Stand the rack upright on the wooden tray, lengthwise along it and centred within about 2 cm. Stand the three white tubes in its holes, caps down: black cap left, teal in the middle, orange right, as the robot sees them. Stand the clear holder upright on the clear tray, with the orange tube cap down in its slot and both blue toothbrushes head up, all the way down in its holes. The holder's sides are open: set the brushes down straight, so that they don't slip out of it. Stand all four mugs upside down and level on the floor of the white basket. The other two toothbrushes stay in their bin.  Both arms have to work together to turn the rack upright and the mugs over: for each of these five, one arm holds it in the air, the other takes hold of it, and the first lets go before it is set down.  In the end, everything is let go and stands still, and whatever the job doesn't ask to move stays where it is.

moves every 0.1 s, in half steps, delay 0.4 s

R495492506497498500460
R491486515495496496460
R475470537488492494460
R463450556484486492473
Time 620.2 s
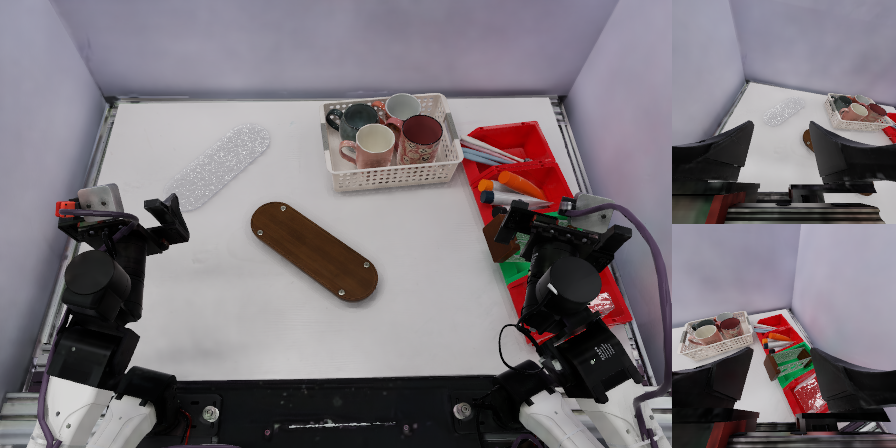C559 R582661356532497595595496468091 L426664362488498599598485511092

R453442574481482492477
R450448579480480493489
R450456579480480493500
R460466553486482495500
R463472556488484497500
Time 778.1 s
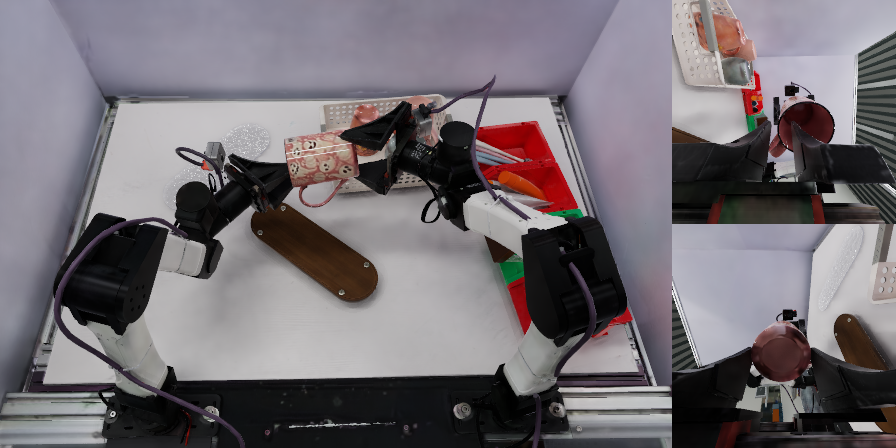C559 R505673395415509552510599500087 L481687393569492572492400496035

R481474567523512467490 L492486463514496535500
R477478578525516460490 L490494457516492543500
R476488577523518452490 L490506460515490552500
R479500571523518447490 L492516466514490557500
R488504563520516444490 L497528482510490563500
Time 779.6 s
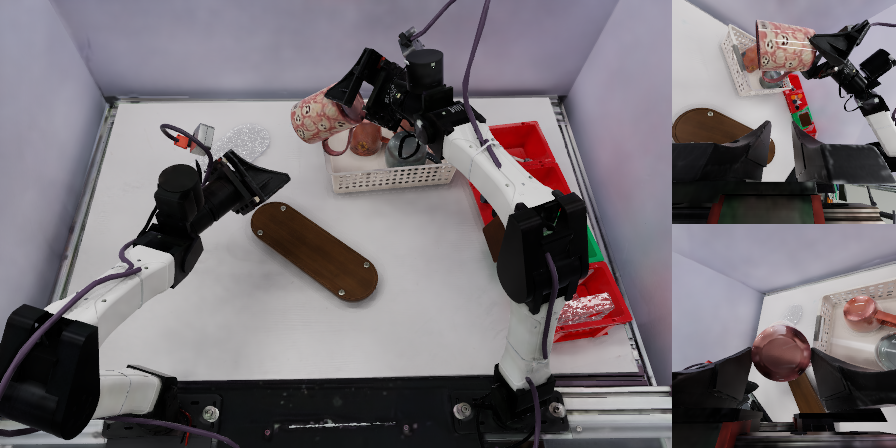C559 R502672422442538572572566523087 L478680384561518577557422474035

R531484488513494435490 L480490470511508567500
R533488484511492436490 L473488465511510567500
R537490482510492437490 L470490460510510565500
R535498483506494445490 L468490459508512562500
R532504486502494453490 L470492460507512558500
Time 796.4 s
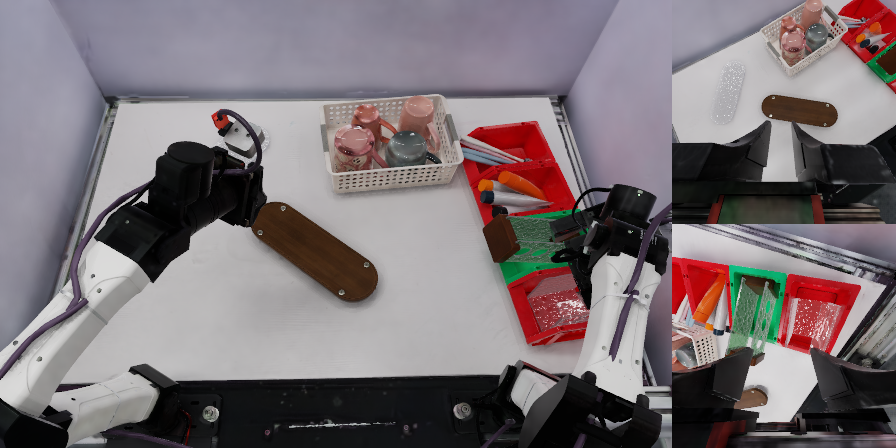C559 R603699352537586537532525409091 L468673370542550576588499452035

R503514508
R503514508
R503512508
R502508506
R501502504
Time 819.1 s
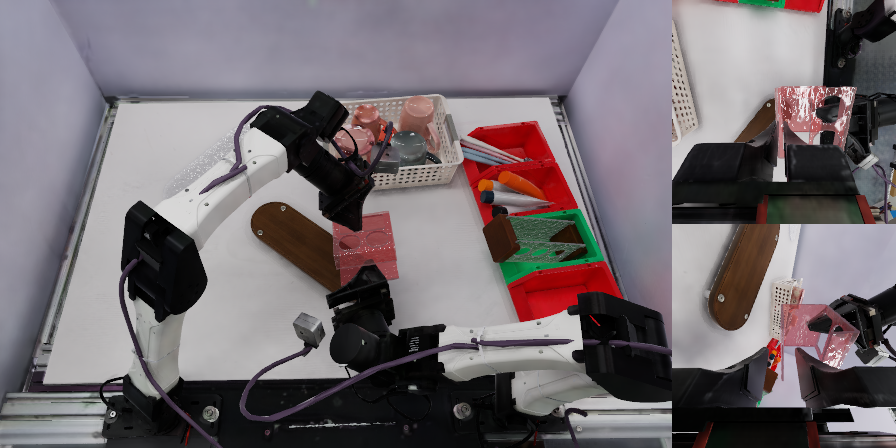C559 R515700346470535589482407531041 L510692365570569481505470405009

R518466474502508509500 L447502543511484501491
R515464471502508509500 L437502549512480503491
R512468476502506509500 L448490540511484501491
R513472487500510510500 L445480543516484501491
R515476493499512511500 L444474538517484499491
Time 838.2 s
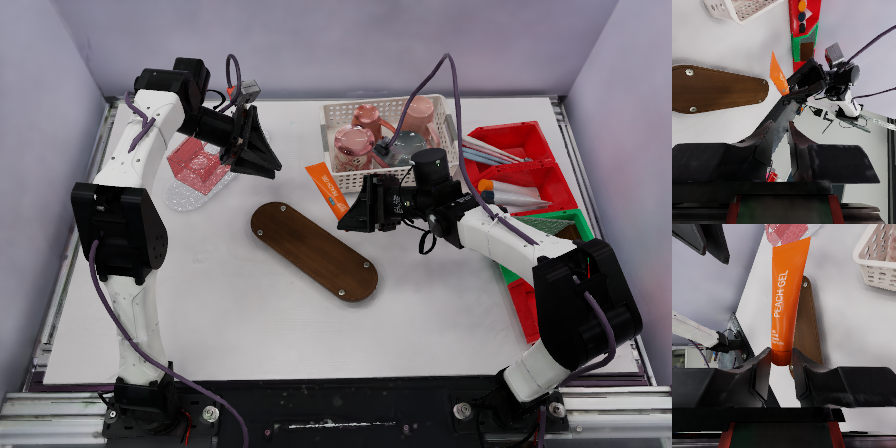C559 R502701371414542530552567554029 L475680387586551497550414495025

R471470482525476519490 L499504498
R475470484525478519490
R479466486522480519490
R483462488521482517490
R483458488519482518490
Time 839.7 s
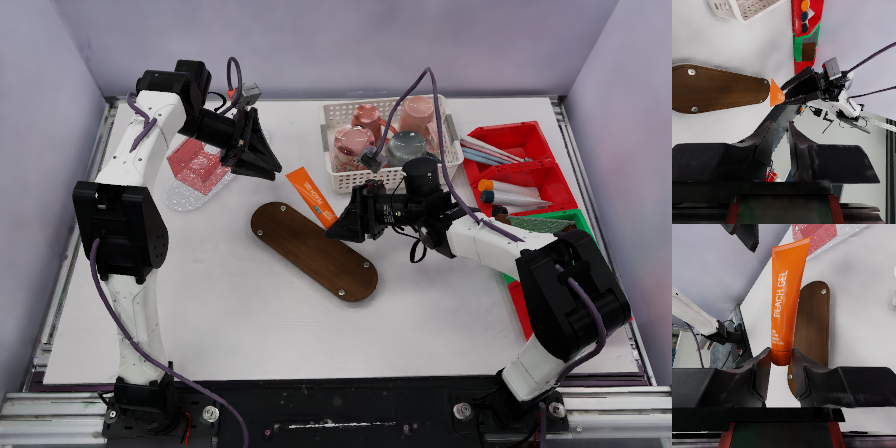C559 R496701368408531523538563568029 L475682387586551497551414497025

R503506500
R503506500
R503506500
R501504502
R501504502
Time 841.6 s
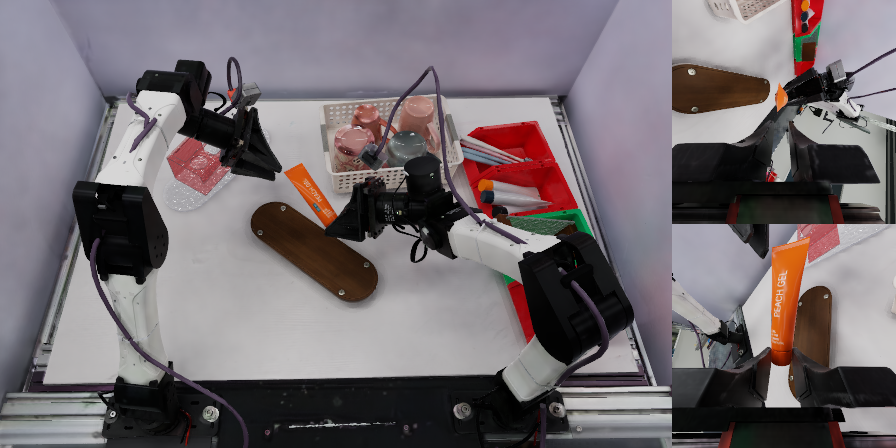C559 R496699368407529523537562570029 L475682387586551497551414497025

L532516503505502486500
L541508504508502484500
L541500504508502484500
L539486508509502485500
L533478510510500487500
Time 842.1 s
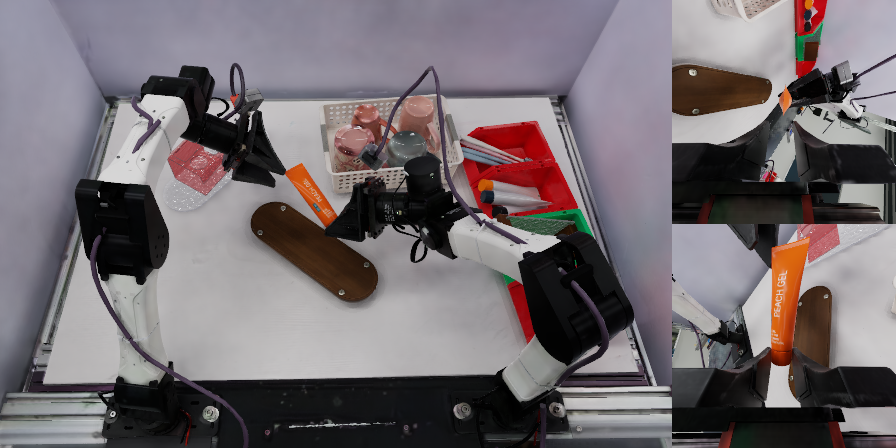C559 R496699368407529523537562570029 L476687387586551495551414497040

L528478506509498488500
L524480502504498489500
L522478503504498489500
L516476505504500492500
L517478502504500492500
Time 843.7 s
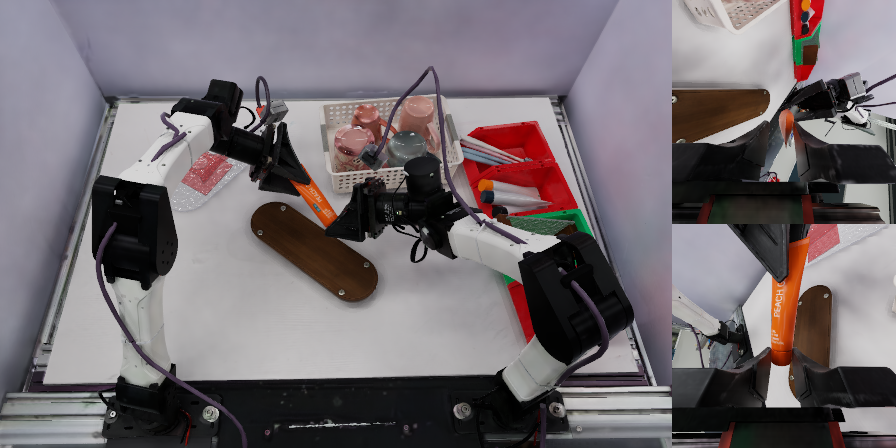C559 R496699368407529523537562569029 L487692387588547495547412495041

L500496503
hold
hold
hold
hold
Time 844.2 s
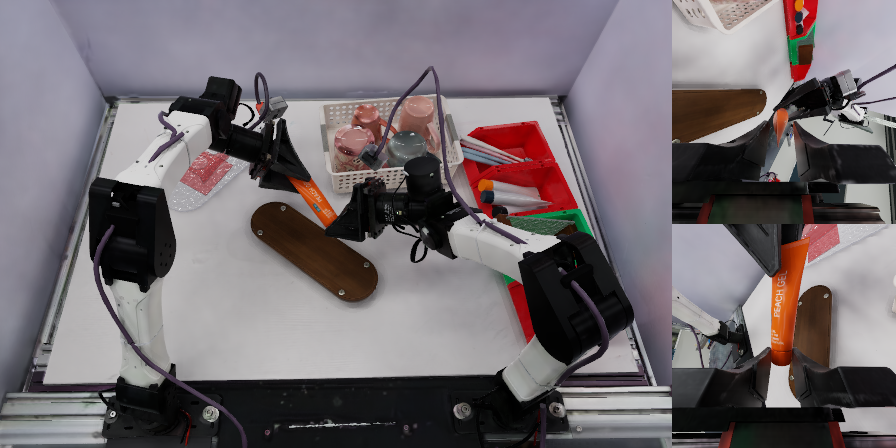C559 R496699368407529523537562569029 L487690387589545496545411494041

hold
L500504500
L500504500
L500504500
L500504500
hold
L500504500
L498504501
L498504501
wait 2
L500504500500500500460
L500504500500500500460
L500504500500500500472
L500504500499500498481
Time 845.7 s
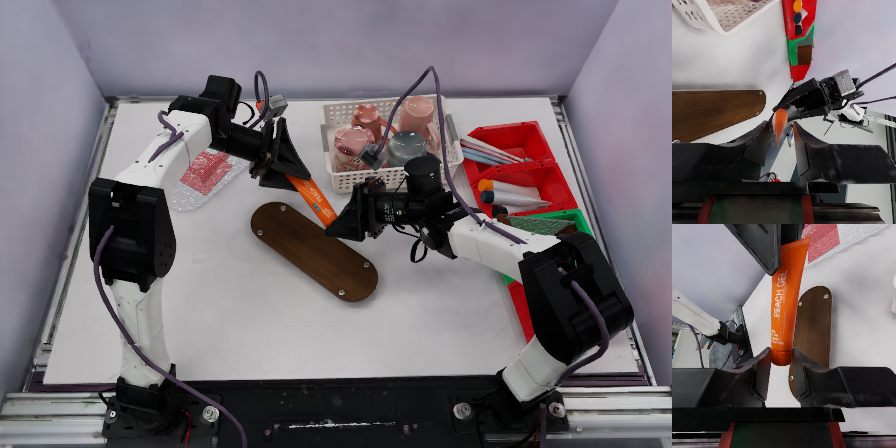C559 R496699368407529523537562569029 L487689387589545496544411493041

L500504500499500498481
L500504500499500498481
hold
hold
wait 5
R500500500499500498514
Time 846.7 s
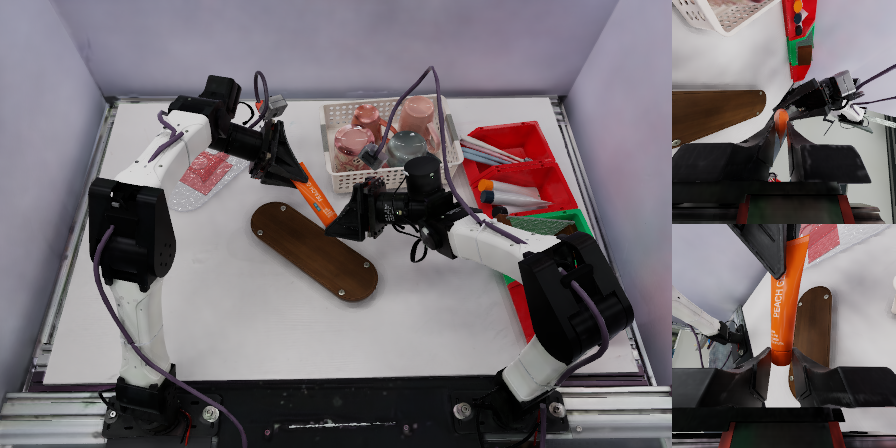C559 R496699368407529523537562570029 L487689387589545496544411494020

R500500500499500498511
R500500500499500498511
hold
hold
hold
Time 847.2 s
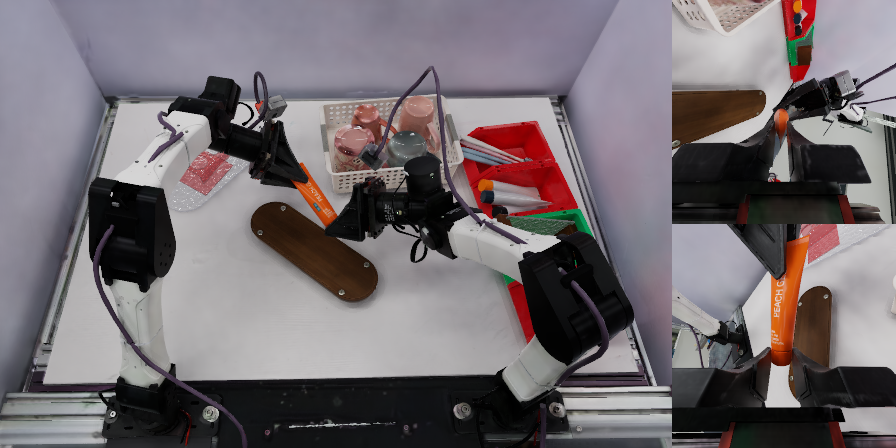C559 R496699368407529523537562569040 L487689387590544496544410493020

hold
R502504499
R502504499
hold
hold
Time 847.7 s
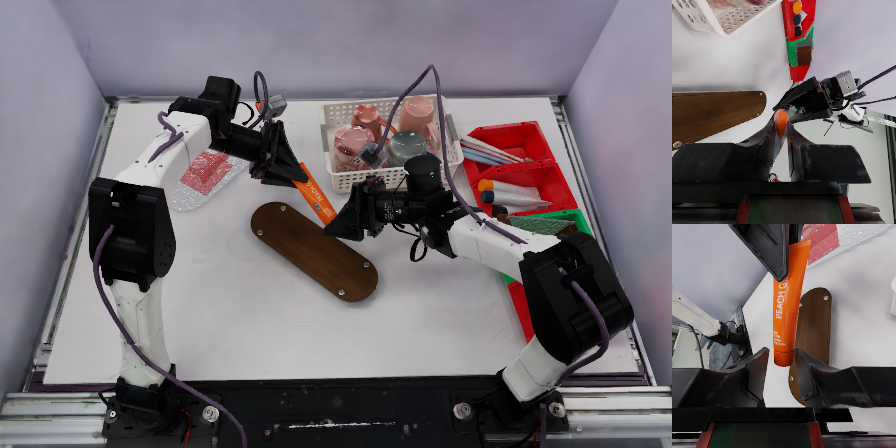C559 R496699369407529523537562570040 L487689387590544497544410493020

hold
hold
hold
hold
hold
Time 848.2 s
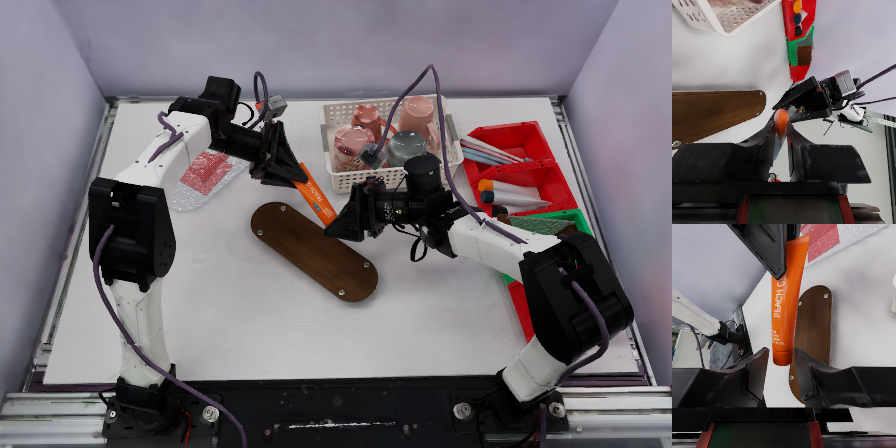C559 R496699368407530523537562569040 L487689387590544496544410494020

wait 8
R507498500 L495496509502498503490
R513496497 L488492517506496505490
R531490494 L471480538516490511490
R547486489 L456472554522484516490
R556482487500502500500 L435468570529478521490
R559484488 L423472577530474525490
R552496483496500495500 L424480569527476525490
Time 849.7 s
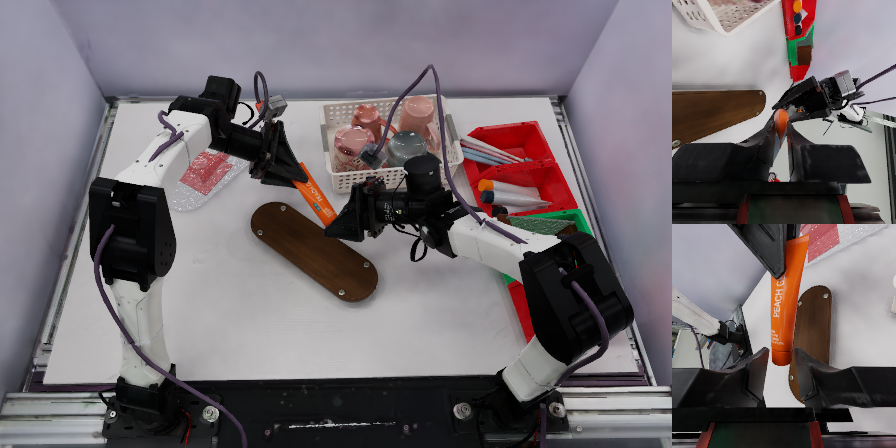C559 R496699368407530523537562569040 L487688388590544497544411493020

R556508495493504490500 L423488567525476526490
R564514504490510487500 L420496564526474528490
R563508512492512486500 L420500564524474527490
R571500521495516484500 L416500565526474528490
R579492527495520481500 L416490567529474528490
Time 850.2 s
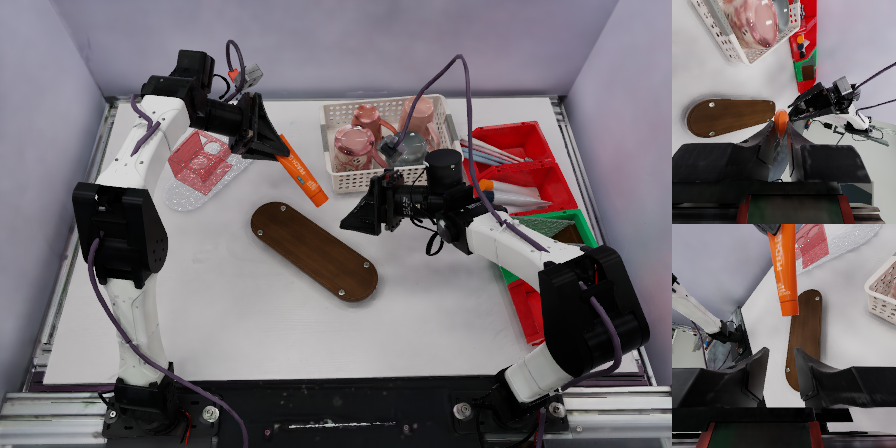C559 R504695370408529527539560570040 L477682399585550514552416484020

R591492533496524478500 L414488569532474528490
R574496524495520481500 L431490558527478522490
R575500513493518478500 L428488558528478524490
R580502506490518477500 L424482559530478525490
R595498505489520476500 L413476564532474526490
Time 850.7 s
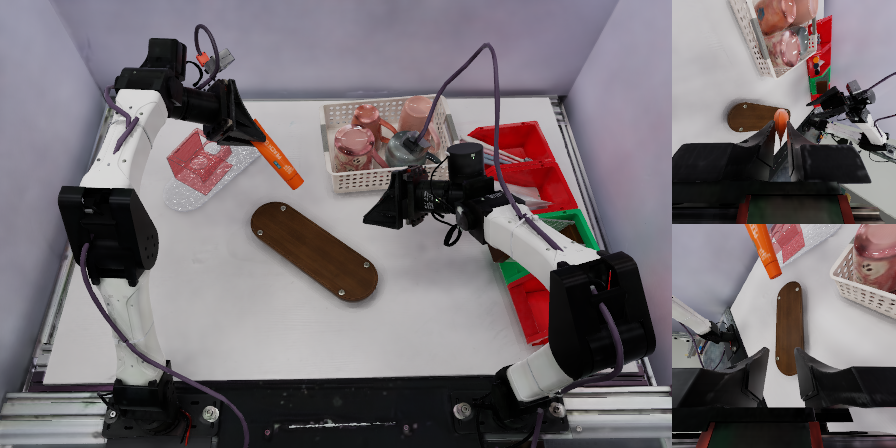C559 R518696376415539535552558562040 L464682408575559531565426483020

R582496505491518479500 L424472559530478522490
R584496494490516477500 L418470558531476524490
R583498484487516477500 L415466557532476526490
R595494480486518475500 L407464559532472528490
R583494479487516480500 L416462552530476525490
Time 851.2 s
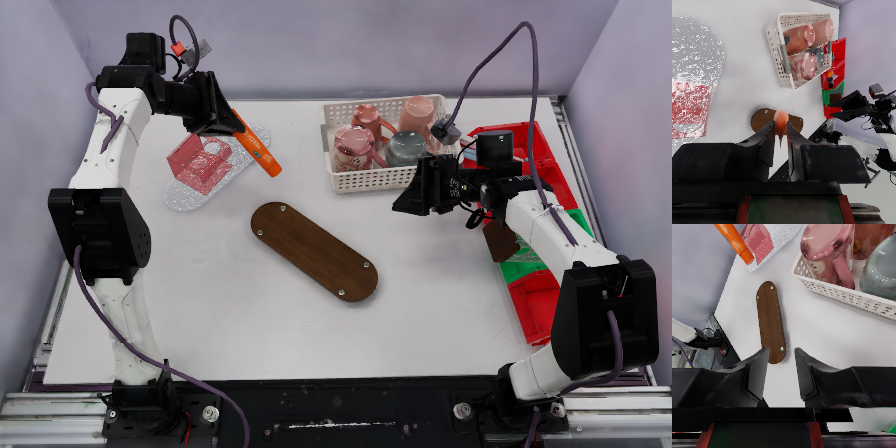C559 R533695381425550544566553553040 L453684415565562543573434484020

R582492469487514480500 L411454551532474526490
R581492461483512481500 L408450551534474527490
R590490453480514477500 L397448554533470530490
R575488460484512482500 L411448545531474527490
R575494453481510482500 L409444542531474527490
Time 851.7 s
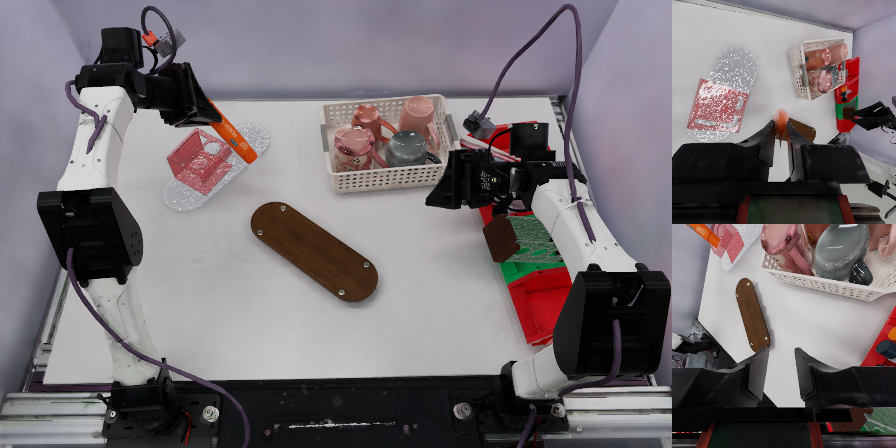C559 R548694382436561547577547543040 L441683421554564555581443486020

R575498447477510480500 L408444541531474527490
R586496444474512480500 L399442540529472528490
R567498453478510484500 L416442535528476524490
R566512454473508485500 L425450530524478522490
R559522455470506488500 L440464526519480518490
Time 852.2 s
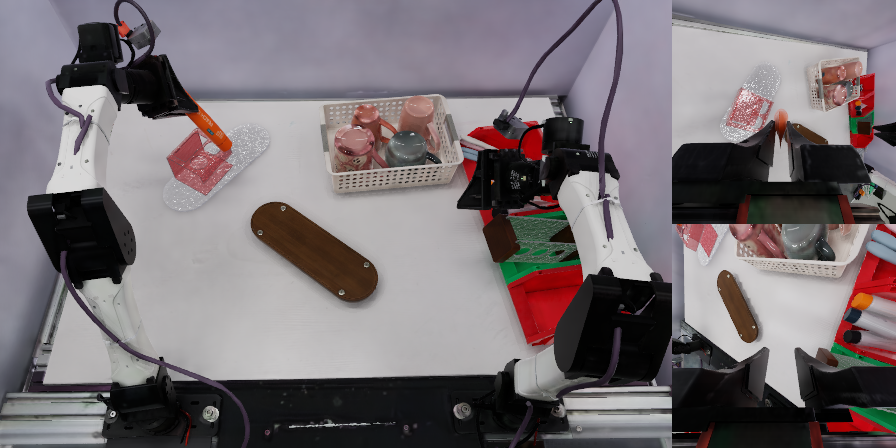C559 R561692377447571546584542534040 L429682426542564564587452491020

R560524459470506488500 L444472523516482518490
R558522463471506489500 L444474523513482517490
R537516466478504491500 L450474521514484515490
R528516471481502495500 L456482519511486514490
R523518475482502496500 L465488517509488511490
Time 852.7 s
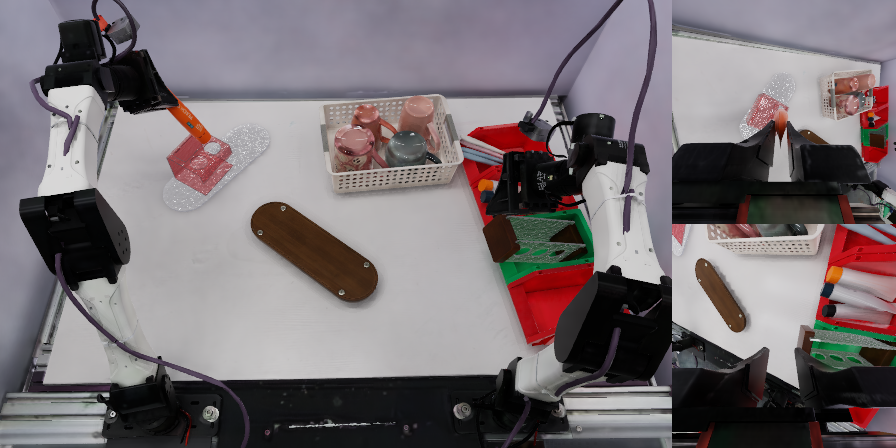C559 R573691373456579543590537525040 L420681429533564569591458496020

R525520476482504496500 L467494516506490511490
R523520480484504495500 L468498514505490509490
R523518480485504497500 L468502514502490509490
R518514481486504498500 L470500513503488508490
R512516483487504500500 L469498512503488508490
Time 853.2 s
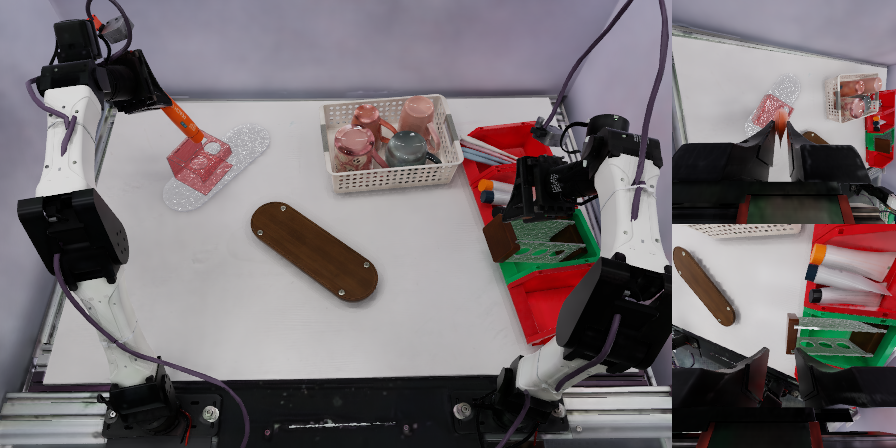C559 R580693371460584537592534521040 L417681429529565570592460498020

R508518484489502499500 L470498510503488508490
R503516485490502500500 L472498509503490508490
R503514485490502500500 L472498509503490508490
R503514485490502500500 L472498509503490508490
R503514485491502502500 L470496510505490509490
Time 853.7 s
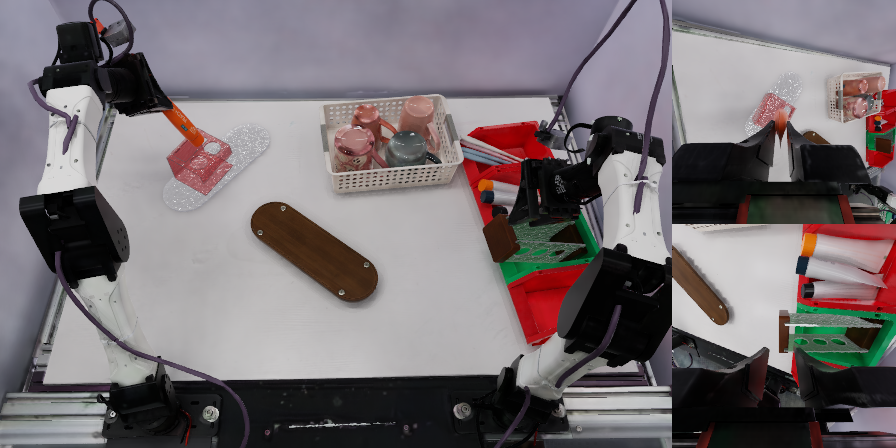C559 R583695371463586534593533518040 L417684429529566569592460499020

R503512485491502502500 L471496512505490509490
R503512485491504502500 L473494511505490509490
R499512486491502502500 L481494512505492506490
R499510486491502502500 L490492510505496504490
R497510487491502502500 L496490508
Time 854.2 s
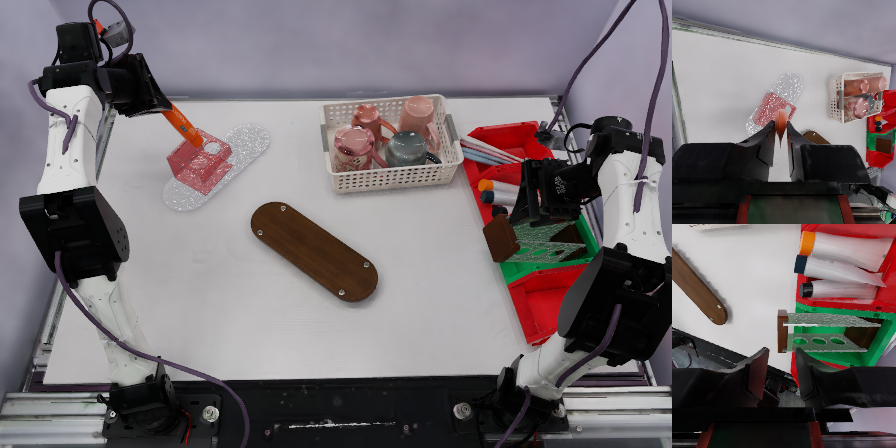C559 R583696371463587534593532518040 L416684429527567569592461501020

R499508488494502502500 L500492507
R497504492 L501492504
R498502497 L502494503
L501496502
L503496500
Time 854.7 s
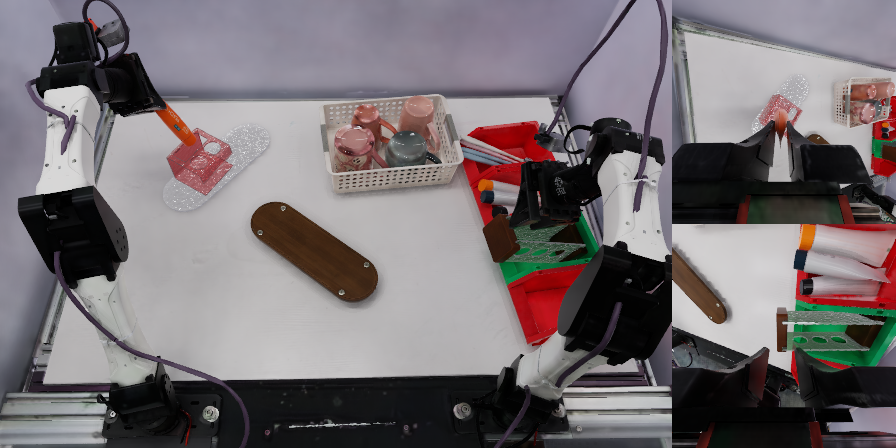C559 R583697369463588531593533517040 L413684430523567570593464504020

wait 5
R500502500 L503498498
R499504498 L502500496
R496516501503498500500 L502504493
R491524505 L501508492
R487536513506498501500 L500516490
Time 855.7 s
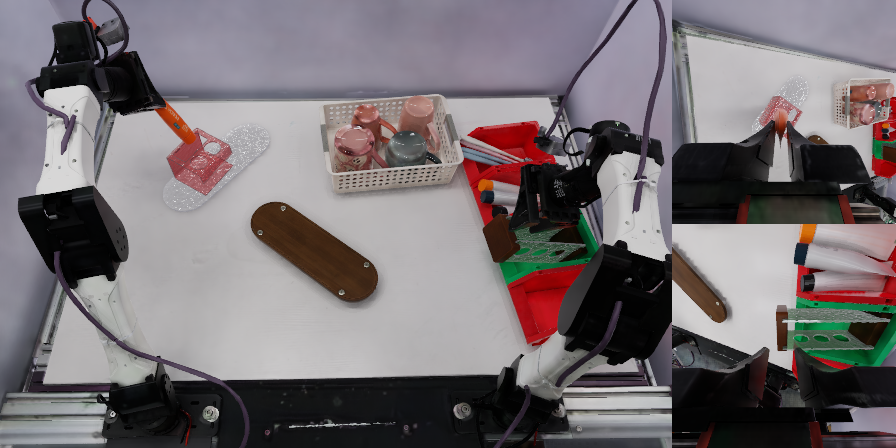C559 R583698368463588530593534516040 L413684431523567571593464503020

R483540521508498501500 L499518486
R477544520507498502500 L499514486498500501490
R473540524507496502500 L500506487501502504490
R478528524508496501500 L508498491503502510490
R483518523507498500500 L514500492503502518490
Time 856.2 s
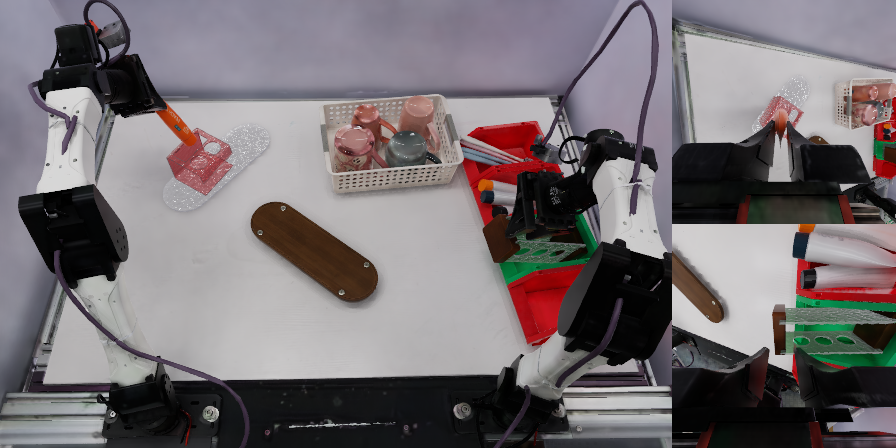C559 R583704368463588529593535514040 L413688431523568570593464504020

R489510521506498501500 L527504492502500529490
R490506520506498501500 L532504493502500539490
R492504516 L541508494501500544490
R493504513 L536516495503500546490
R491504512 L521520491502498539490
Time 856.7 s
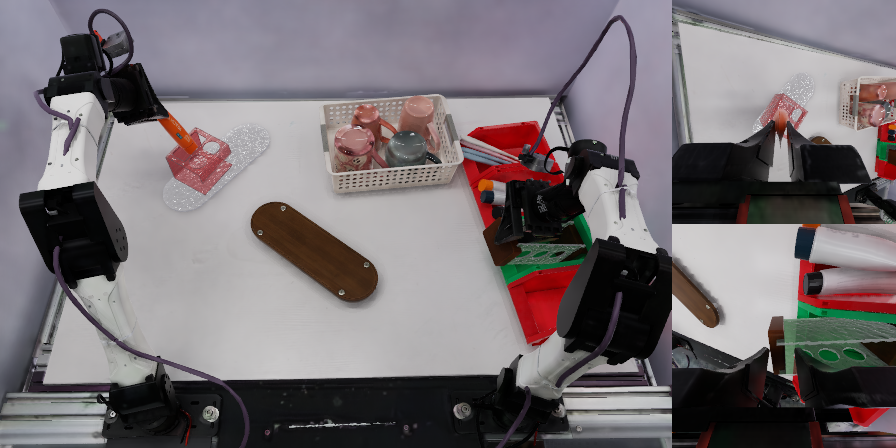C559 R580709369462588530593535515040 L413692431521570569594466505020

R490504510 L510518490504496532490
R492502509 L501508492505496526490
R495502506 L497492492507498520490
R498500504 L499482496508500517490
L501482494508500514490
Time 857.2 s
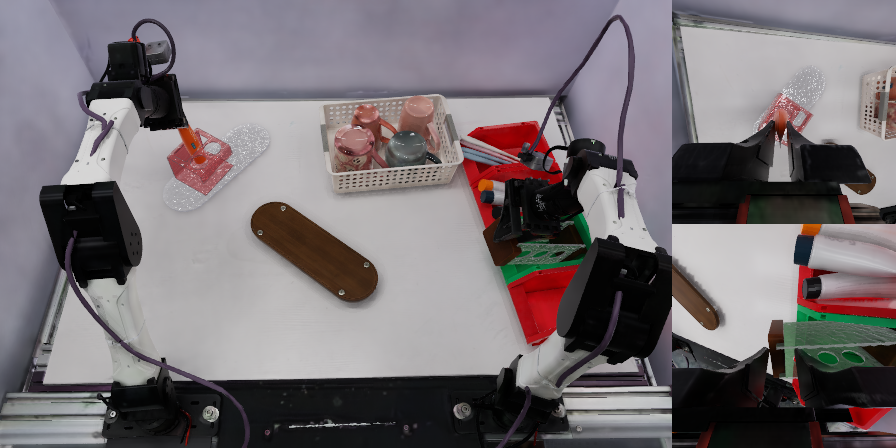C559 R579710370462587531593534516040 L421701431508574566599486504020

L505488491507500512490
L507492490506500511490
L505488491506500511490
L505482491506502511490
L505486491506502511490
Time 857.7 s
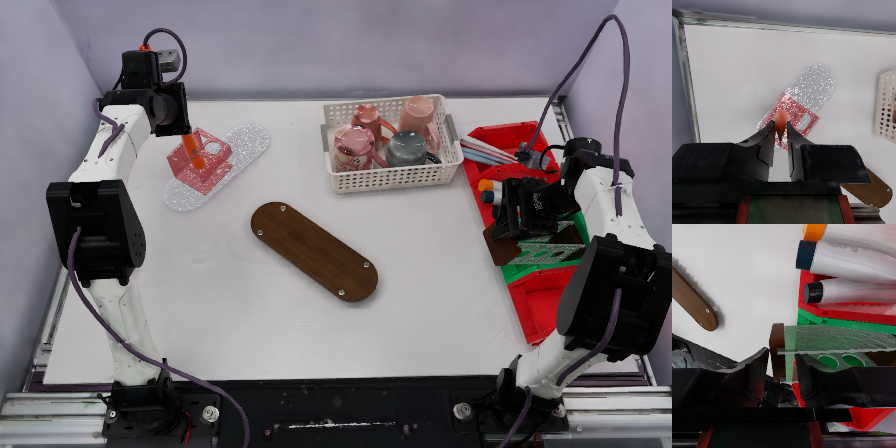C559 R579710371462587531593534516040 L420705431503574567600491505020

L506486488505502509490
L505486486505502509490
L505486486502500509490
L505486486502500509490
L505486486500500507490
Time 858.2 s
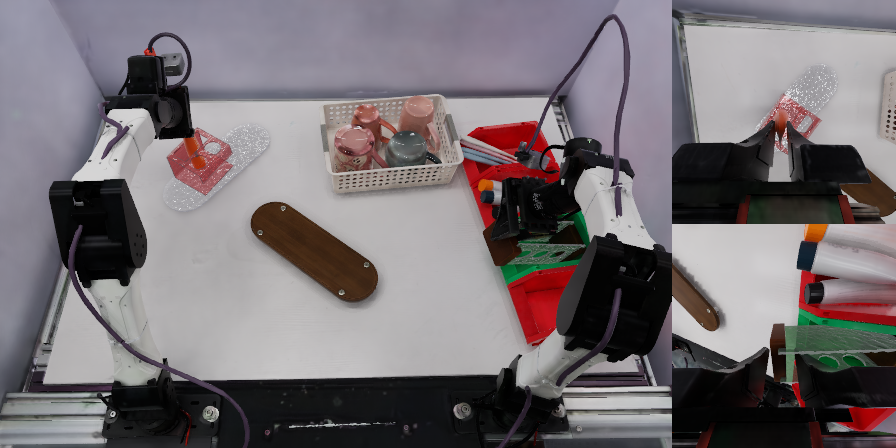C559 R579710371462587531592535517040 L421706432502573568600493505020

L503486485500502507490
L502486486502502506490
L501486489
L499488496
L500490503
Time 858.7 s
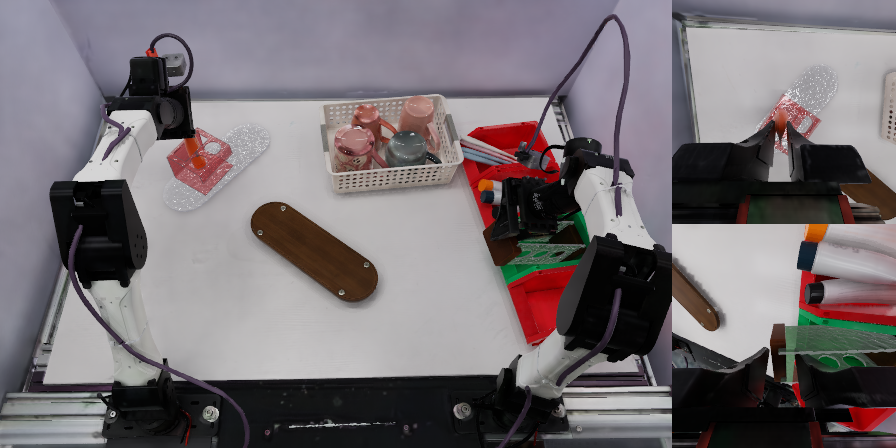C559 R579710371462587531592535517040 L421706431501573568600495505020

hold
hold
hold
hold
hold
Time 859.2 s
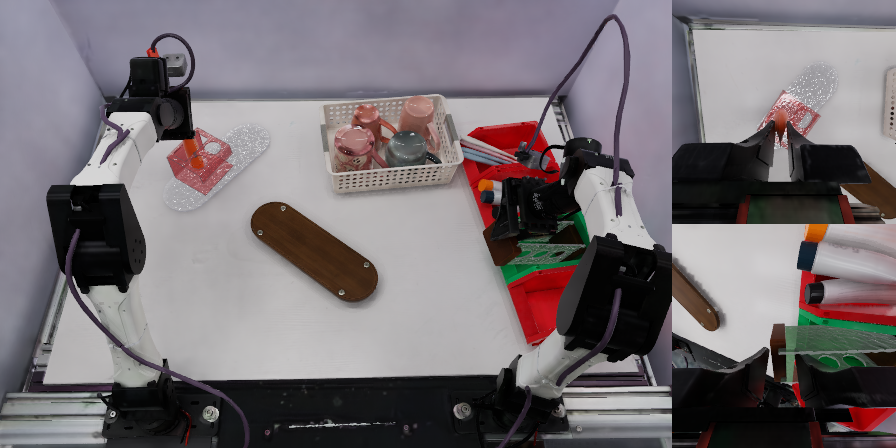C559 R579710371462587531592535517040 L421704430499573569600497504020

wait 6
R500498500500500500460 L500502500497498500540
R500498500500500500460 L500502500497498500540
R500498500500500500474 L500502500497498500540
R503502498499500498482 L502506499497500500537
R503500498499500498482 L502512496497500500532
R503500498499500498482 L501514494494500499523
